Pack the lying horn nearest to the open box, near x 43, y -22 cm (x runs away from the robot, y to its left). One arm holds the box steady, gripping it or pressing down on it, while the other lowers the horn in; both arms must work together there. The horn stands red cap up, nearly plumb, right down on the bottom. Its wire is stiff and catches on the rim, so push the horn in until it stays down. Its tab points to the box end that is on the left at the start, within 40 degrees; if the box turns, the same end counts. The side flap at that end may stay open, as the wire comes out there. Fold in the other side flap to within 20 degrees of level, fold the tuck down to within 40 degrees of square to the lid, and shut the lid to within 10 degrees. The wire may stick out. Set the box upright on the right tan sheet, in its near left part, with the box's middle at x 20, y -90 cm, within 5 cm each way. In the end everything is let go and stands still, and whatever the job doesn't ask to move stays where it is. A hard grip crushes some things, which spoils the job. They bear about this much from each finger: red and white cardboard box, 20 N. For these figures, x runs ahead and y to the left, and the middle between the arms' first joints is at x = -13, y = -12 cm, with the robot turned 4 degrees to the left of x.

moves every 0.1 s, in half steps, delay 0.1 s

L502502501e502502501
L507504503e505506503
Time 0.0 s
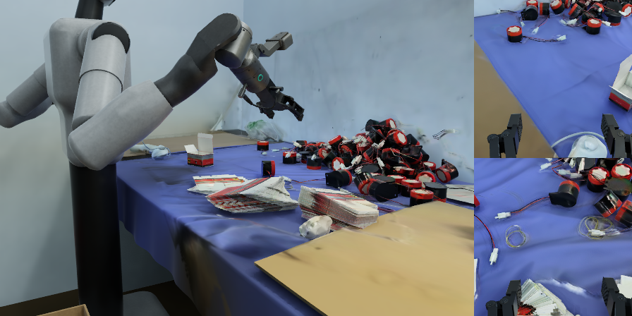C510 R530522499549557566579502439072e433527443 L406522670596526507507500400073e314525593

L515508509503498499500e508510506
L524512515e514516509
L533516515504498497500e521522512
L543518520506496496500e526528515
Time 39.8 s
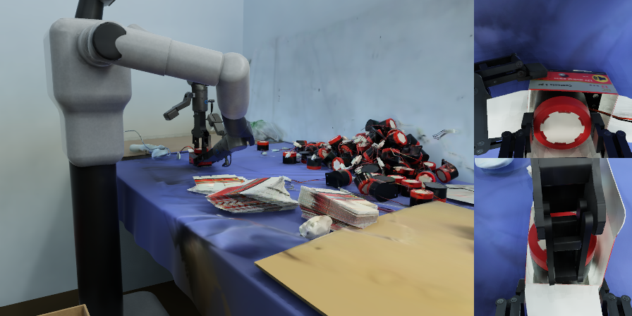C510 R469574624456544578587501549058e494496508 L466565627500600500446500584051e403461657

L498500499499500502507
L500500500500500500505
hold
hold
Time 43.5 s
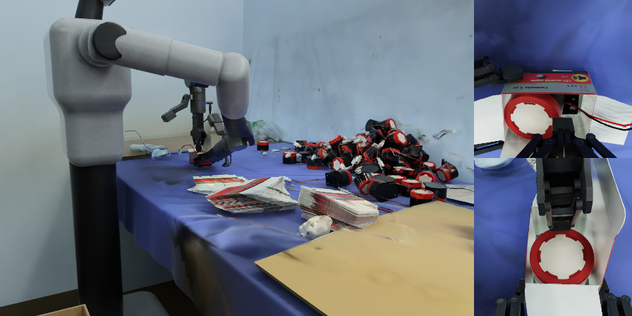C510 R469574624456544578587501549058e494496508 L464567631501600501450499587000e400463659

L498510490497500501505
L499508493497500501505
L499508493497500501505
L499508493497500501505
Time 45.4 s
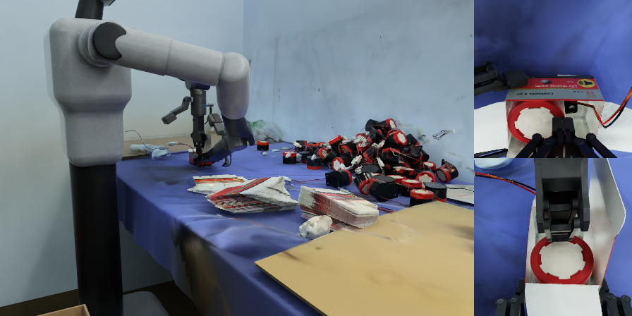C510 R469574624456544578587501549058e494496508 L464568630500600501451499587001e401463659

L498470499
L504474502
L497478505494500495500
L491478509488500492500
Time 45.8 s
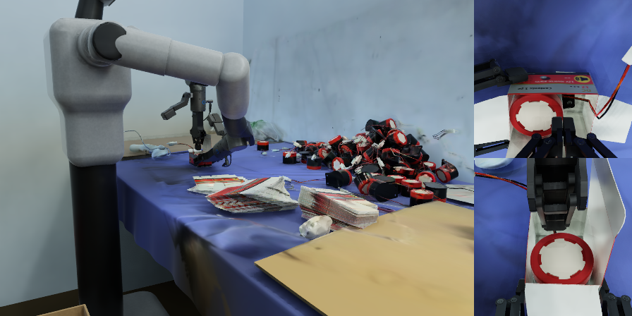C510 R469574624456544578587501549058e494496508 L463565630500600500451500587002e399462659

L487476514486498491500
L490476513488498492500
L489482515485496491507
L486486516480492491507
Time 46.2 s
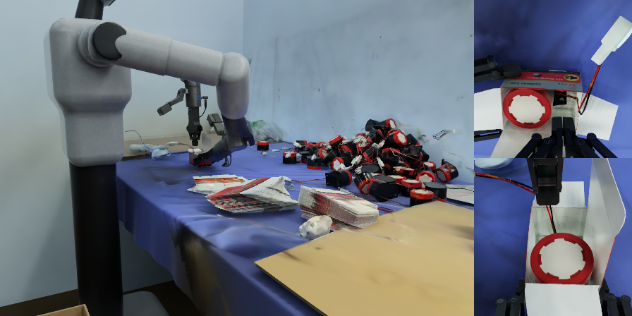C510 R469574624456544578587501549058e494496508 L461561633505599491450510586003e390462663

L483490518482488492505
L484492519479486493511
L483496518475482493510
L485500517481484493507
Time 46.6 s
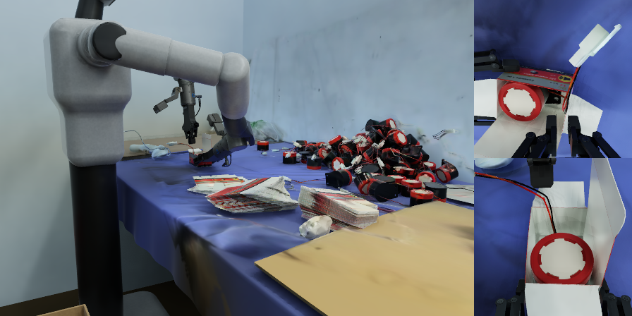C510 R469574624456544578587501549058e494496508 L457560636512597477445526579014e378465666

L484502515478482494511
L483500517475480493510
L489502515483486494507
L493502510486482502510
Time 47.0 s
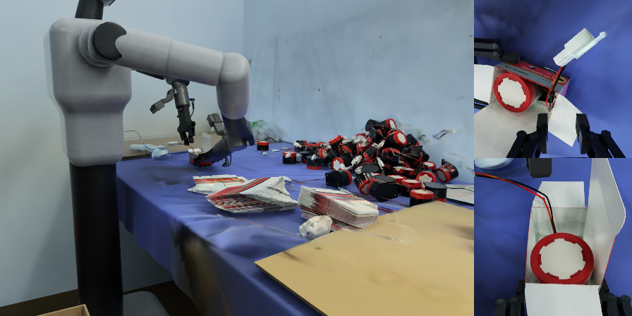C510 R469574624456544578587501549058e494496508 L454560639520591465437539567027e369469667

L496500509481474507509
L495504515481470509514
L496506514480468510509
L499504511480468510513
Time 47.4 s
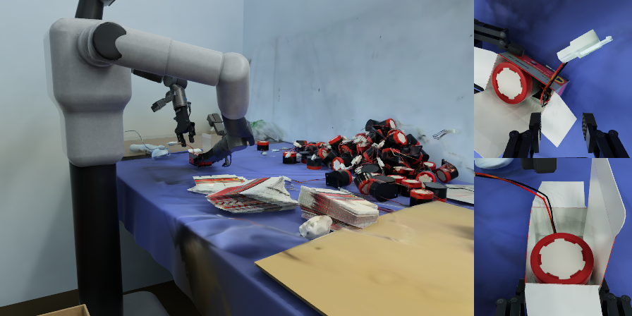C510 R469574624456544578587501549058e494496508 L453560640523587456425544549041e366471667

L499504511482468511509
L500504509481470513514
L500506509479470512509e491518500
L502506510482468511513e488520501
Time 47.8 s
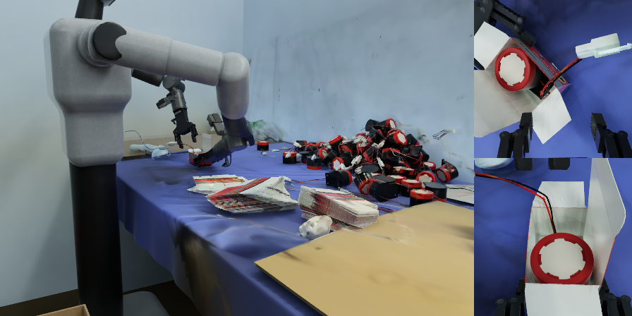C510 R469574624456544578587501549058e494496508 L453561641526582449413543524056e365472667

L503504508480468510509
L504502506481470513511
L503504508482470514506
L503504504483470517500
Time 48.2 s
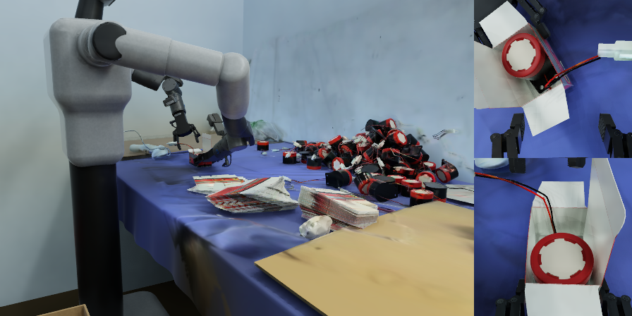C510 R469574624456544578587501549058e494496508 L454562643531577444407536499070e364475667

L503506504483472518500
L505506504482472520500
L505506503484472521500
L506506501484472519500
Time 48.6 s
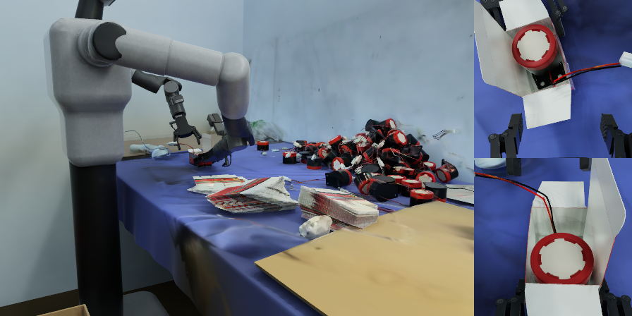C510 R469574624456544578587501549058e494496508 L454563643532574441406521475071e365475667

L504504500483472518500e500512500
L504506500482472520500
L507504499483472518500
L510510493490486511500
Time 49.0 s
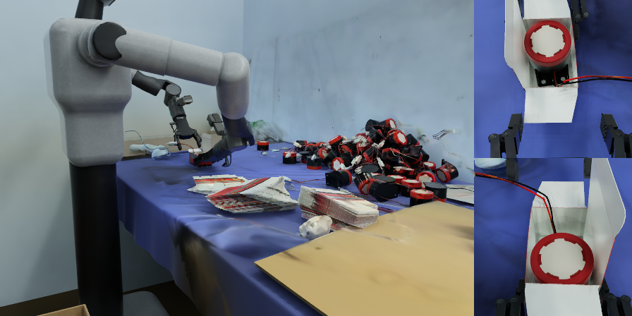C510 R469574624456544578587501549058e494496508 L455564643534571439411503454071e365477667

L512516488
L516516485
L512512488
L510510489
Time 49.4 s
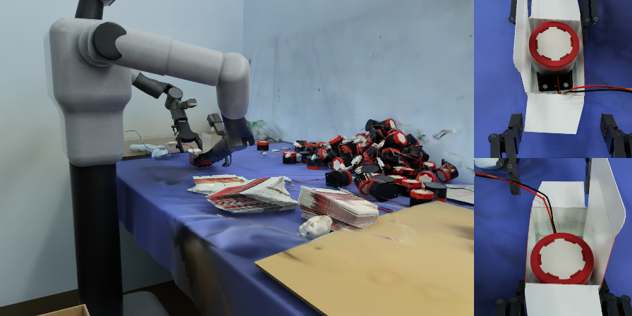C510 R469574624456544578587501549058e494496508 L457567641534571438413499451071e368478668

L510510489
L508510488
L508510488
L507508490
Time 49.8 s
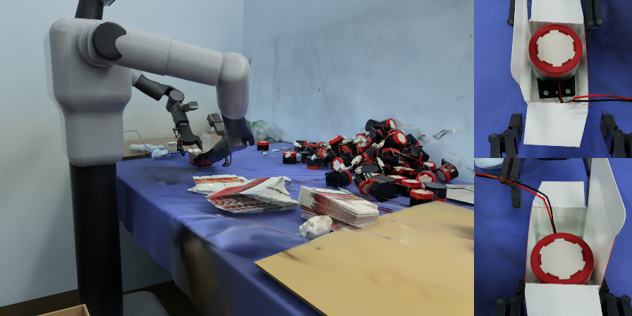C510 R469574624456544578587501549058e494496508 L458570639534571438413499451071e370479668

L507506490
L505504494
L505504494
L505504494
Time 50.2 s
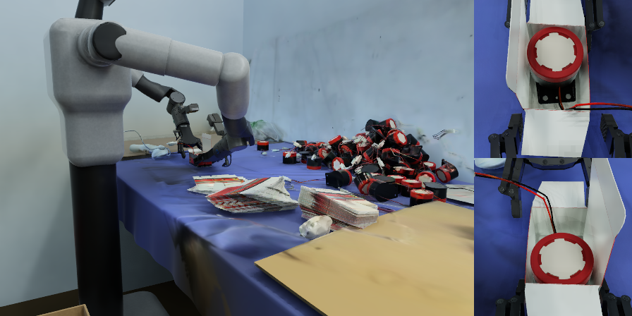C510 R469574624456544578587501549058e494496508 L459572637534571438413499451071e372479668

L505504494
L507504494
L507504494
L505504494
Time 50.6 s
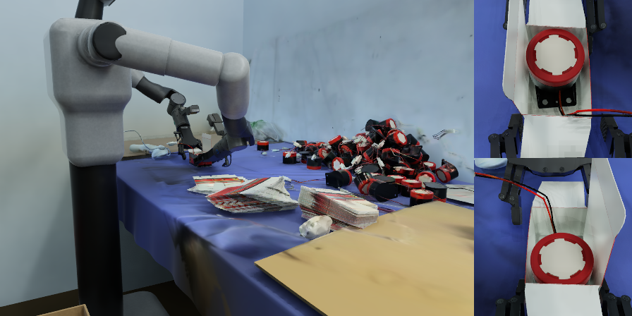C510 R469574624456544578587501549058e494496508 L460573636534571438413499451071e373480668

L505504494
L505504494
L505504494
L505504494
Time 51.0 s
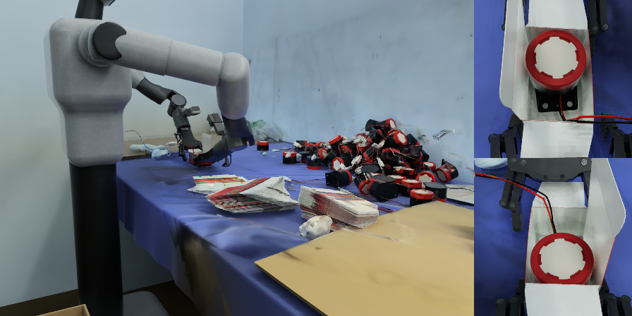C510 R469574624456544578587501549058e494496508 L460574635534571438413499451071e374480668

L506504492
L504502495
L504500497
hold
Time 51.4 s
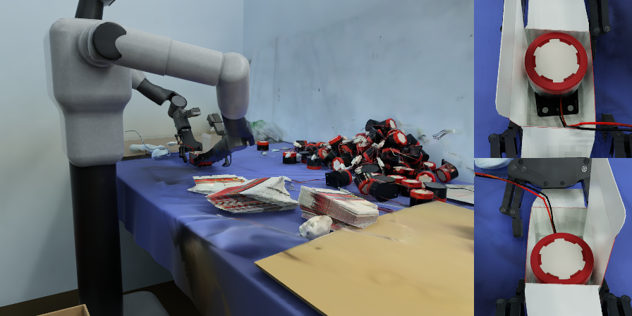C510 R469574624456544578587501549058e494496508 L461575634534571438413499451071e374481667

L503498499
L503496499
L503496499
hold
L502498501500498500494
L502498501500498500494
L500498500500500500487
L500500500500500500487
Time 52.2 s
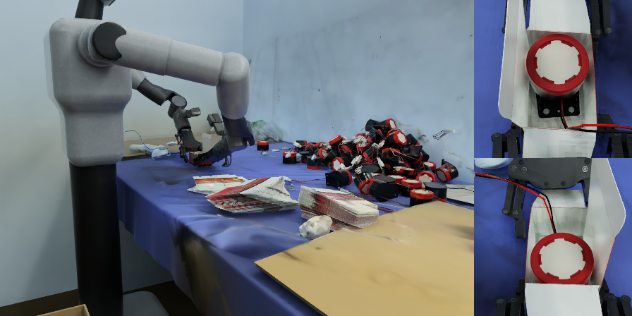C510 R469574624456544578587501549058e494496508 L461575634535571438413499451065e374481667

L500500500500500500487
L499500497500500500487
L497500496500500500487
L497500496500502500494
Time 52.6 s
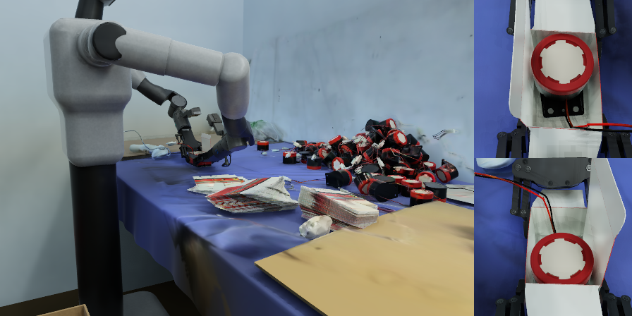C510 R469574624455544578587501549058e494497509 L461575634535571439413500450058e374480667

L499500497500502500494
L499500497500502500494
L499500497500500500504
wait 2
R503500499500502500514
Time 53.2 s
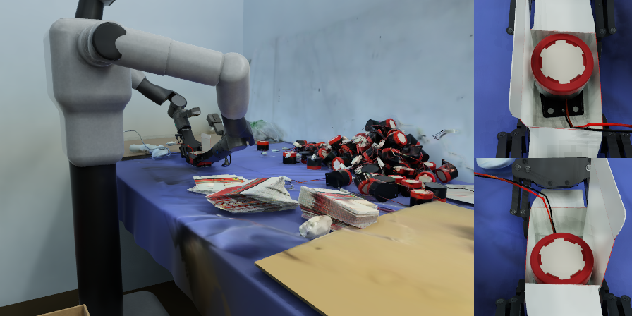C510 R469574624455544578587501549058e494497509 L461575634535571439413500450058e374480667

R503500499500502500507
hold
hold
hold
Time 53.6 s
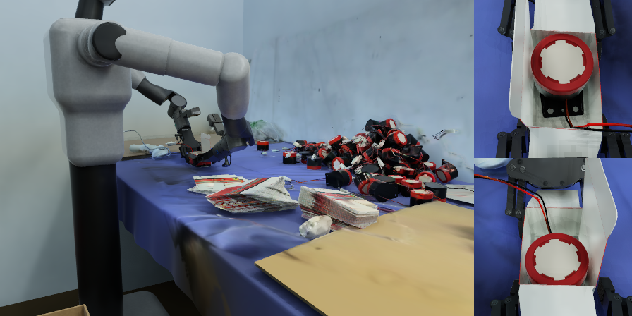C510 R469574624456544579588501548066e494496508 L461575634535571439413500450058e374480667

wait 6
R505500489
R512500479
R515498474
R508498482
